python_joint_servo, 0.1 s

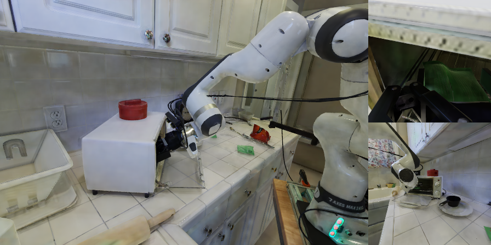R joints 42 23 -39 -127 131 127 39, 673 148 105, 72 60 -34, 64 -77 -1, 75. Camera 348 647 435, 29 -90 -31, -94 -33 6
arm.servo_j([0.735, 0.404, -0.687, -2.215, 2.288, 2.223, 0.676])
arm.gripper.move(0.075)

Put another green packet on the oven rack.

arm.servo_j([0.736, 0.400, -0.687, -2.212, 2.290, 2.237, 0.670])
